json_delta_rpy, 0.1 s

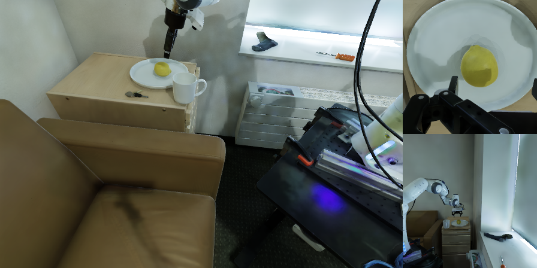R 768 160 157, 20 14 -97, -68 73 -4, 89. Camera 106 624 519, 47 -50 -72, -68 -73 6

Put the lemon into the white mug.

{"arm": {"rotation": {"roll": 0.2, "pitch": 0.0, "yaw": -0.2}}}
